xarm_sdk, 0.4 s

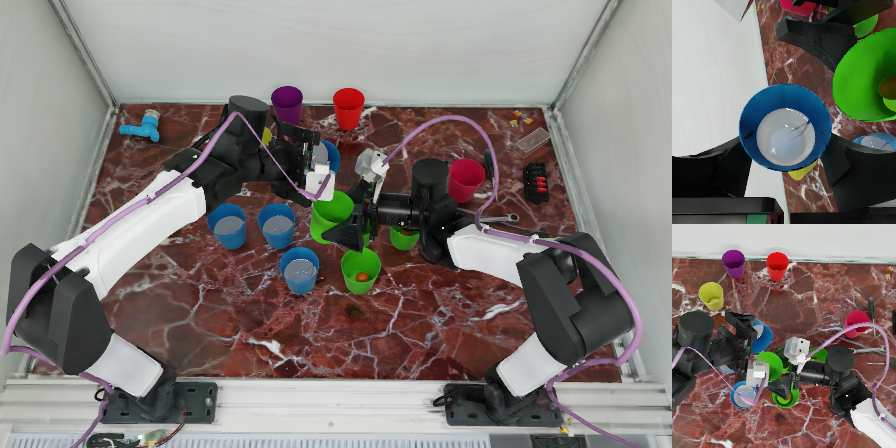R 293 0 177, 18 97 -14, -97 20 16, 69. L 370 37 253, 42 -76 -50, -65 13 -74, 70. Camera -170 -6 923, 52 0 -86, 1 -100 1
right.set_servo_cartesian([293.1, -0.5, 177.3, 131.8, 77.5, -149.5])
right.set_gripper_position(652)
left.set_servo_cartesian([370.3, 36.5, 253.1, -123.8, -26.3, -134.6])
left.set_gripper_position(655)

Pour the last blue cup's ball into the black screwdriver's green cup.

right.set_servo_cartesian([293.2, -0.4, 177.4, 131.8, 77.6, -149.6])
right.set_gripper_position(614)
left.set_servo_cartesian([379.2, 65.0, 220.2, -155.3, -69.8, -105.4])
left.set_gripper_position(620)
